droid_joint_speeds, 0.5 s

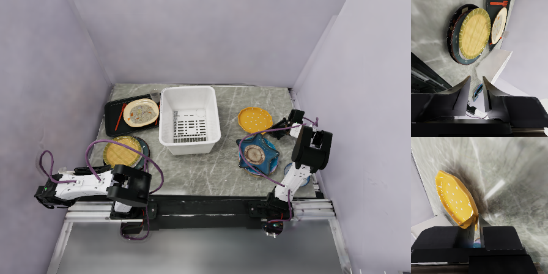R joints -19 108 58 -8 -20 44, 414 -364 27, 60 16 -79, -64 -49 -59, 9. L joints 89 61 45 -79 52 6, 134 398 164, 78 -8 -62, 62 -5 79, 32. Camera -174 17 959, 51 -3 -86, -1 -100 3

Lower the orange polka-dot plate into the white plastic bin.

[0.04, -0.06, 0.15, -0.20, 0.02, 0.03, 1.00, 0.00, 0.00, 0.00, 0.00, 0.00, 0.00, 0.64]
